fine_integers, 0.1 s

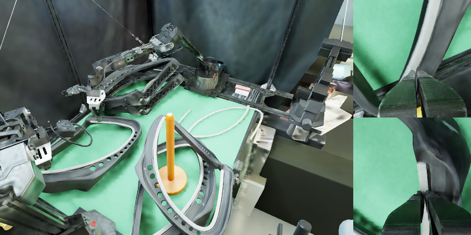R 265 73 83, 0 35 -94, 57 -77 -29, 0. L 230 348 115, 3 0 -100, -90 43 -3, 0. Camera -335 523 723, 34 -65 -68, -89 -47 1
26527,7334,8278,-26674,-8269,-1574,0,22997,34771,11463,-16682,26356,-268,0

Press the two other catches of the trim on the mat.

26426,7182,7610,-26828,-8307,-1377,0,22761,34936,9814,-16861,26429,22,0
